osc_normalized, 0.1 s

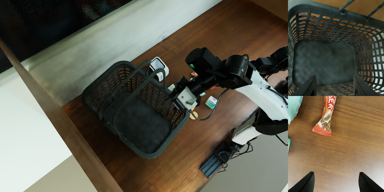R 217 -2 164, 45 9 -89, 20 -98 1, 48. L 277 466 391, 27 66 -70, 88 11 45, 43. Camera 121 720 1011, 35 -28 -89, -64 -77 -1

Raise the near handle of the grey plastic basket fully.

[0.000, 0.000, 0.000, 0.000, 0.000, 0.000, 0.03, -0.054, -0.008, -0.063, 0.003, 0.088, 0.012, 0.16]
